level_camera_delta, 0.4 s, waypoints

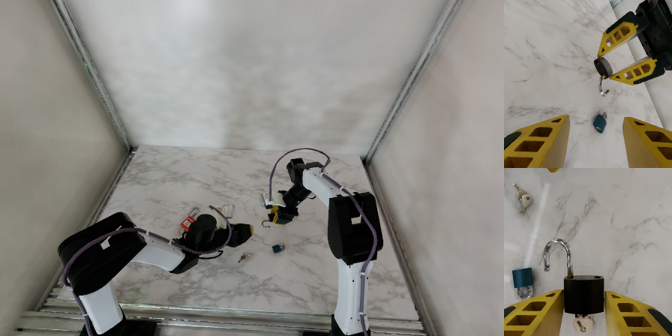R 98 751 449, -48 87 -11, -18 2 98, 32. L 2 734 392, 79 35 51, 57 -72 -40, 41. Camera 825, 2 74 67, 100 -2 0

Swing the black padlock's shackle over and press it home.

R488482498514468519468 L524492511497504487501
